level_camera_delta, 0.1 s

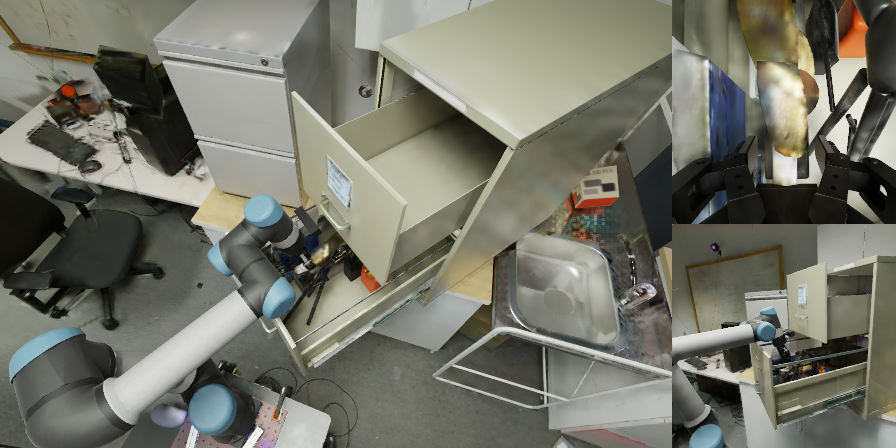R -89 857 473, 26 96 11, 55 -5 -84, 52. Camera 1150, 0 82 57, 100 0 0

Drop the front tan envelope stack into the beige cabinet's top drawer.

R502506501500500500501
